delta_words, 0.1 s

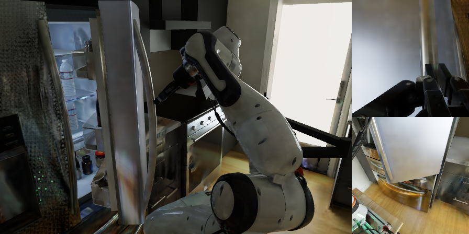R -66 259 876, -70 68 23, -31 0 -95, 11. Camera 789, 0 34 94, 100 0 0

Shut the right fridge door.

R left 44 down 6 near 10 tipaway 1 cw 5 tipleft 2 open 1
